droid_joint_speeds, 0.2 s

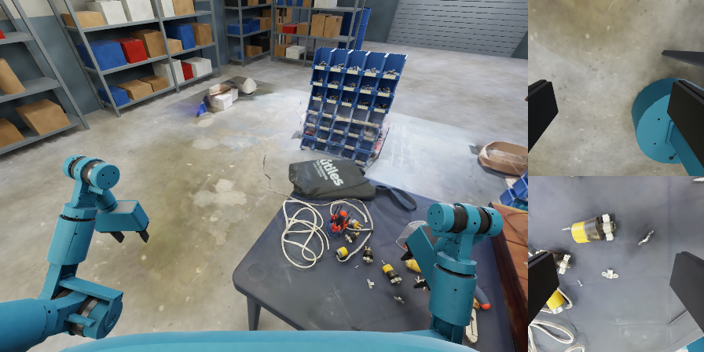R joints 126 -103 91 108 -18 -134 -102, 381 -436 144, 15 -2 -99, -99 -8 -15, 72. L joints -118 -88 105 -109 -13 132 -22, 476 416 179, 5 -2 -100, 0 -100 2, 72. Torso joints 173. Base. Camera 59 2 800, 75 0 -66, 0 -100 0

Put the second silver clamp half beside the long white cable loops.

[-0.15, 0.06, 0.00, -0.17, 0.16, 0.15, 0.96, 0.00, 0.00, 0.00, 0.00, 0.00, 0.00, 0.00, 0.00, 0.00, 0.000, 0.000, 0.000, 0.00]
